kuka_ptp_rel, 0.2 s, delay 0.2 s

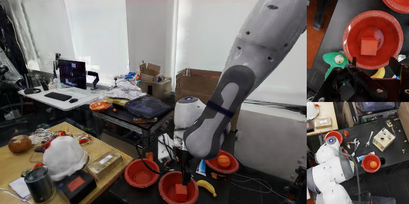R joints 26 44 -6 -120 10 161 143, 516 174 127, -2 0 -100, 74 -67 -2, 70. Camera 249 563 653, 70 -60 -38, -65 -76 0

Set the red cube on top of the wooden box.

PTP_REL {A1 -0.21, A2 -0.11, A3 0.14, A4 -0.10, A5 0.16, A6 0.12, A7 -0.18}
GRIP(70.3)
